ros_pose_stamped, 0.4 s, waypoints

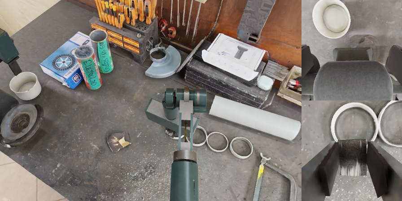R 581 -111 66, 24 3 -97, 9 -100 -1, 29. L 422 423 217, -2 1 -100, 0 -100 -1, 80. Camera 214 -255 813, 47 30 -83, 53 -84 0
right_pose: {position: {x: 0.5809, y: -0.1109, z: 0.0659}, orientation: {x: -0.992, y: -0.042, z: -0.122, w: 0.009}}
right_gripper: {position: 0.0288}
left_pose: {position: {x: 0.4218, y: 0.4233, z: 0.2165}, orientation: {x: -1.000, y: 0.002, z: 0.011, w: 0.006}}
left_gripper: {position: 0.0800}

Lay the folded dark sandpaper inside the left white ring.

right_pose: {position: {x: 0.6146, y: -0.1116, z: 0.0323}, orientation: {x: -0.991, y: -0.041, z: -0.127, w: 0.010}}
right_gripper: {position: 0.0225}
left_pose: {position: {x: 0.4218, y: 0.4233, z: 0.2165}, orientation: {x: -1.000, y: 0.002, z: 0.012, w: 0.006}}
